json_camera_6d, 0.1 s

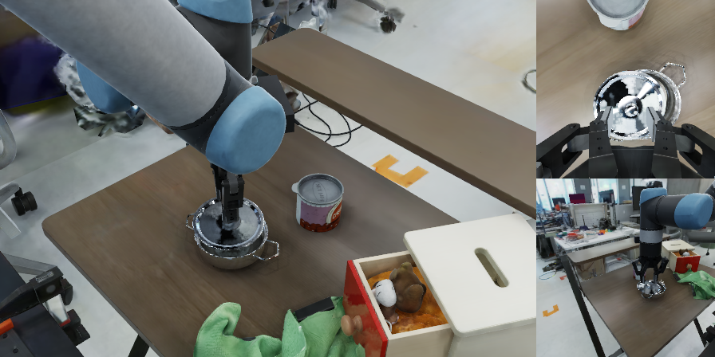R -55 29 850, 0 77 64, 22 62 -75, 38. Camera 634, 0 -77 -64
{"arm": {"position": [-0.055, 0.029, 0.850], "rotation": [0.975, -0.143, 0.169, 0.221, 0.624, -0.749], "gripper": 0.038}}

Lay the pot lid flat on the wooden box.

{"arm": {"position": [-0.056, 0.039, 0.856], "rotation": [0.975, -0.139, 0.172, 0.221, 0.622, -0.751], "gripper": 0.039}}
